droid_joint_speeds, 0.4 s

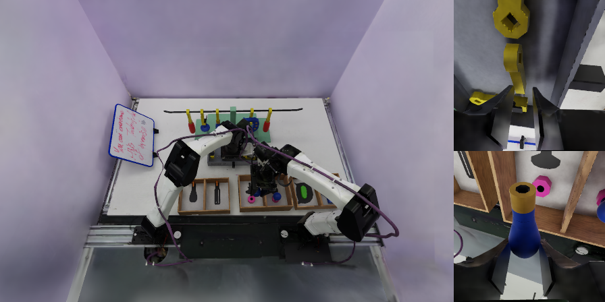R joints 40 77 62 -64 -14 41, 135 -104 131, -2 31 -95, 2 -95 -31, 35. L joints -43 134 113 -64 -4 47, 363 26 32, 13 -1 -99, -99 0 -13, 24. Camera -165 7 950, 52 1 -86, 0 -100 -1

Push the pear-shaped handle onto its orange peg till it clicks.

[0.00, 0.00, 0.00, 0.00, 0.00, 0.00, 1.00, -0.01, -0.04, 0.09, -0.12, 0.00, -0.01, 0.73]
